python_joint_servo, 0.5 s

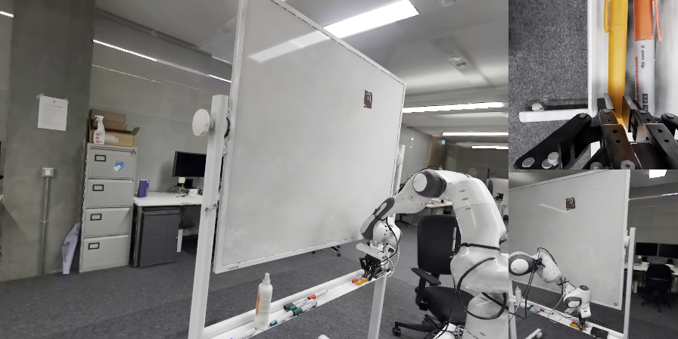R joints -34 30 2 -117 15 148 44, 517 -303 5, 10 12 -99, 99 2 10, 14. Camera -123 1055 577, 78 -63 -5, -62 -78 12
arm.servo_j([-0.591, 0.527, 0.036, -2.041, 0.264, 2.580, 0.760])
arm.gripper.move(0.014)

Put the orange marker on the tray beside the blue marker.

arm.servo_j([-0.565, 0.414, 0.030, -2.138, 0.248, 2.570, 0.798])
arm.gripper.move(0.000)
